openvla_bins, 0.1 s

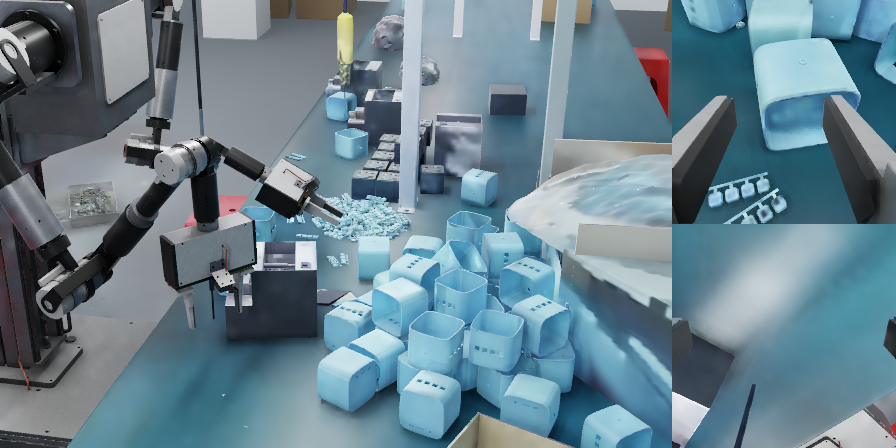R -206 151 1545, 2 90 43, -82 26 -52, 82. L -1 -15 1902, 86 50 4, -19 40 -90, 35. Camera 881, 0 -91 -41

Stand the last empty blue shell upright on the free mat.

128 128 128 128 128 128 255 128 128 128 128 128 128 103
